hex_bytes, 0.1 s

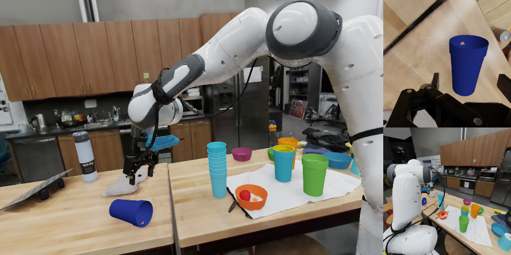R -213 341 641, -17 98 -8, -49 -16 -86, 88. Camera 491, -2 24 97, 100 9 0

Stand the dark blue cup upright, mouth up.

7E08178207FC7F87F7000
